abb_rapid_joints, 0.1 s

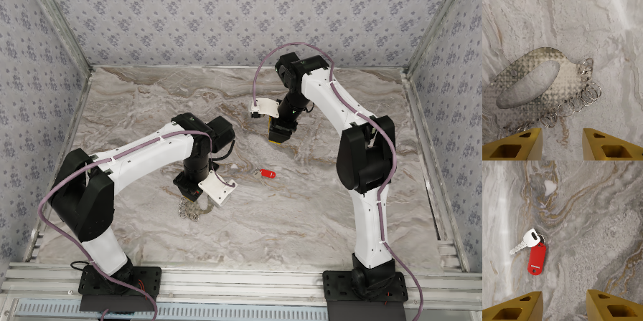R joints 22 126 115 -76 -23 -63, 376 -77 127, -11 37 -92, 99 -3 -13, 27. L joints -43 99 76 -73 0 80, 210 118 107, -8 9 -99, -84 52 11, 22. Camera -163 -17 925, 50 3 -87, 3 -100 -1
T_ROB_R: MoveAbsJ [22.5,125.5,114.5,-76.1,-22.6,-63.4], vmax, fine, tool0;
T_ROB_R: g_MoveTo 26.7;
T_ROB_L: MoveAbsJ [-43.2,99.0,75.8,-73.3,-0.3,80.4], vmax, fine, tool0;
T_ROB_L: g_MoveTo 22.3;

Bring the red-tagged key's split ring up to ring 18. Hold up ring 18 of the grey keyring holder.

T_ROB_R: MoveAbsJ [25.9,133.6,119.4,-86.5,-28.7,-74.4], vmax, fine, tool0;
T_ROB_R: g_MoveTo 25.8;
T_ROB_L: MoveAbsJ [-48.9,104.4,77.4,-82.4,-1.1,93.4], vmax, fine, tool0;
T_ROB_L: g_MoveTo 21.7;
